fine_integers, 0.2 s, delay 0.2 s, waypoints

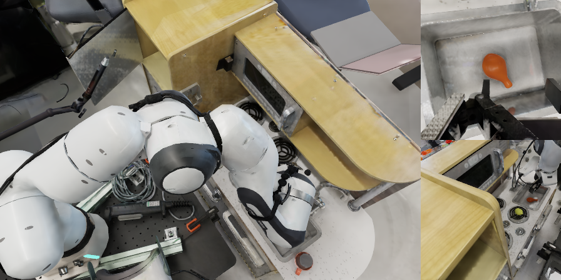R 557 -220 66, 28 -23 -93, -12 -97 21, 66. Camera 231 -318 1149, 23 38 -90, 86 -51 0
55675,-22020,6612,28855,-1261,4268,6599

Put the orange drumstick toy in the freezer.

56707,-22343,4913,29056,-472,4119,6627
